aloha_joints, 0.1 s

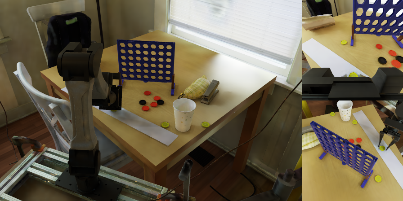R joints 18 108 39 33 1 0, 400 129 16, 78 24 -57, 30 -95 1, 42. Camera -405 -364 726, 75 30 -59, 37 -93 0
[0.319, 1.881, 0.685, 0.583, 0.015, -0.001, 0.57]

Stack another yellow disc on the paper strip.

[0.319, 1.871, 0.684, 0.583, 0.016, 0.000, 0.59]
